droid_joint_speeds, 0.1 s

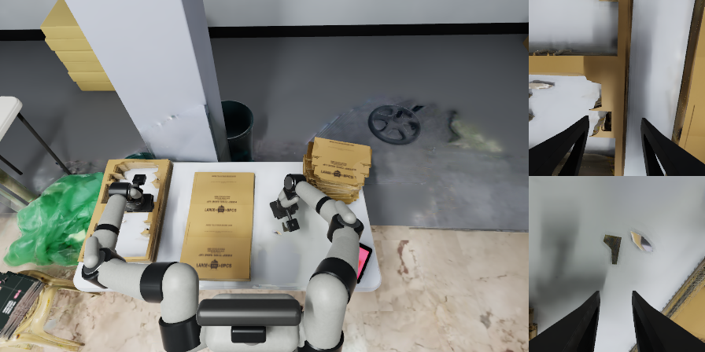R joints -54 19 -65 -62 -84 -63 -31, 457 -102 97, 1 0 -100, -34 94 0, 31. L joints -35 59 -29 -75 60 61 -9, 473 454 163, 26 0 -96, 0 -100 0, 51. Camera -81 -35 1260, 53 1 -85, -1 -100 -1

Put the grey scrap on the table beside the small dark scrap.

[0.00, 0.01, -0.01, -0.01, 0.01, 0.01, 0.00, 0.64, 0.00, 0.00, 0.00, 0.00, 0.00, 0.00, 0.00, 0.43]
